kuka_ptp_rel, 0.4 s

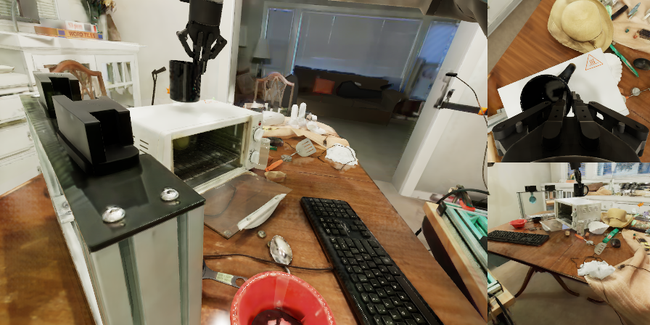R joints -190 -48 45 -100 -98 29, 833 -41 319, 20 -17 -97, -64 -77 0, 7. Camera 481 553 378, 28 -85 -44, -93 -36 11

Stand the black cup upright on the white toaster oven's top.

PTP_REL {A1 0.09, A2 -0.11, A3 2.60, A4 -2.49, A5 -0.02, A6 0.09}
GRIP(0.0)
